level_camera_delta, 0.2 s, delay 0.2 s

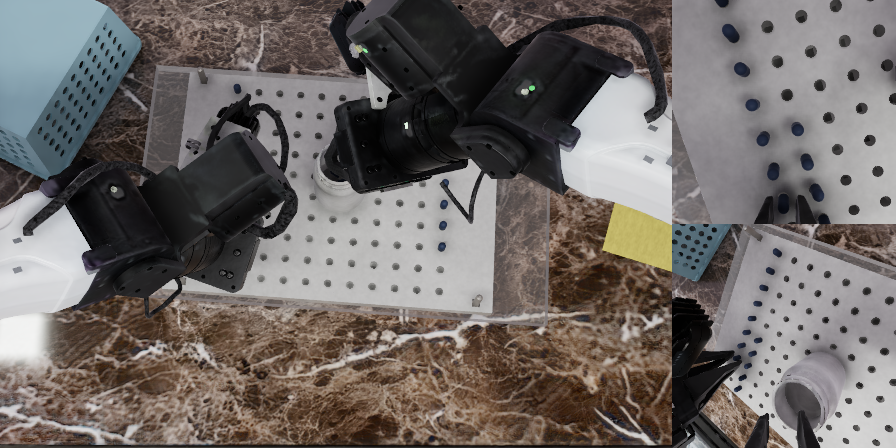R 0 743 268, -52 85 12, 83 46 33, 17. L -113 823 227, 12 94 31, 94 -1 -34, 14. Camera 875, -1 96 27, 100 1 0

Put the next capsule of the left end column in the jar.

R505487501504501502501 L498505499499499501487
